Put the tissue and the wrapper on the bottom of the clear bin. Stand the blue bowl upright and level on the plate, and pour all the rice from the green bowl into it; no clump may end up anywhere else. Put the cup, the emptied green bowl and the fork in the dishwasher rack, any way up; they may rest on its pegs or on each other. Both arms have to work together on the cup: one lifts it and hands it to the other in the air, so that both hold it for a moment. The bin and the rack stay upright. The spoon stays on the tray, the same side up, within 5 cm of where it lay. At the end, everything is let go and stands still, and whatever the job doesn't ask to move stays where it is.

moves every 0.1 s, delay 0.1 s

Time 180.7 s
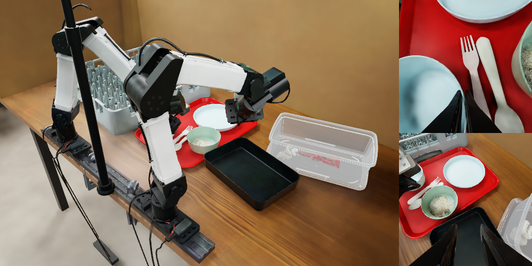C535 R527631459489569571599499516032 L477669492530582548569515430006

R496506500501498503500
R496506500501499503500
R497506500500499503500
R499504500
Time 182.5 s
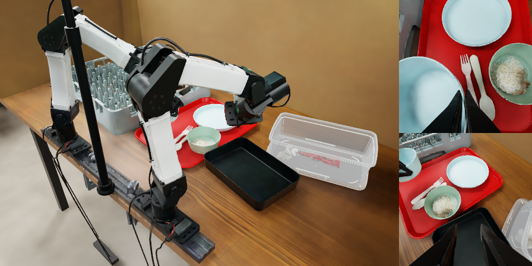C535 R526633459485568572598502518032 L481647491536582545571507430006

L534506519504500505500
L537506520504501504500
L539502519504502503500
L539500520504502502500
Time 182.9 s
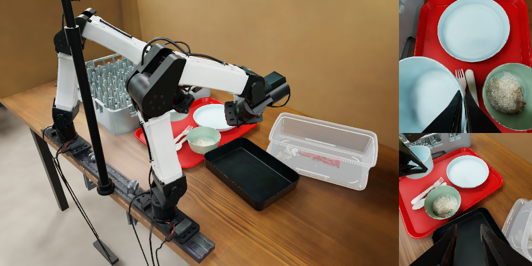C535 R526633459485568572598502518032 L492649496533583546572510431006

L539501520504502503500
L539502520503502503500
L539503519503502503500
L539503519503502502500
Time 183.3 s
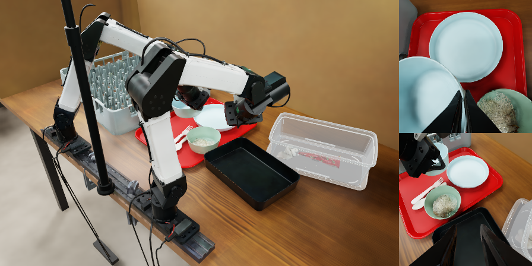C535 R526633459485568572598502518032 L502649501532583545571510431006

L540503519504502502500
L540504519504502502500
L539506520504502502500
L538511520504501500500
